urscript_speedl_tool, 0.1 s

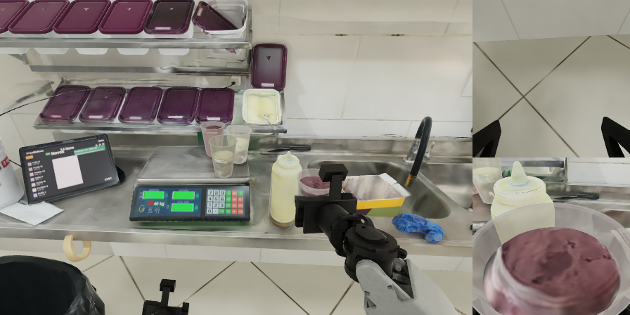R 176 343 425, -8 27 96, 100 0 8, 69. L -216 799 436, -4 64 77, 99 10 -3, 89. Base. Camera 494, 0 48 88, 100 0 0

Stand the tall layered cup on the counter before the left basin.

speedl(in_tool([-0.002, 0.019, 0.005, 0.07, 0.00, 0.07]), a=5) # right
rq_move(71) # right
speedl(in_tool([0.000, 0.000, 0.000, 0.00, 0.00, 0.00]), a=5) # left
rq_move(2) # left
set_base([0.000, 0.000, 0.00])
